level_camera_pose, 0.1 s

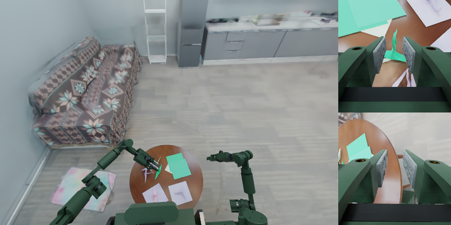R 328 1147 594, -46 82 34, 87 50 -3, 25. L -92 1204 548, 69 70 -19, -16 -10 -98, 27. Camera 1274, 0 72 70, 100 0 0
R582787399454582534587550497025 L477801387569570481484490402027

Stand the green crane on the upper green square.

R582787399454582534587550497026 L478804387569570481484489402029
